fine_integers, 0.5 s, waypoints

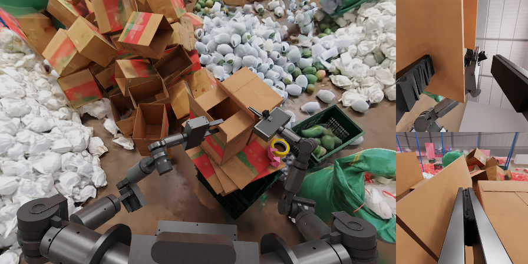R 627 -228 1110, 68 72 -12, 72 -69 0, 0. L 506 -71 1140, 51 -83 -24, 13 -21 97, 60. Camera -32 -8 2031, 49 2 -87, 6 -100 1
62667,-22818,110967,-18567,-7981,-16555,0,50586,-7117,113964,17642,5048,3849,5956

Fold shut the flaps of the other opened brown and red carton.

61530,-21415,110549,-18904,-8136,-16267,0,52449,-9377,114322,17883,5374,3958,5979
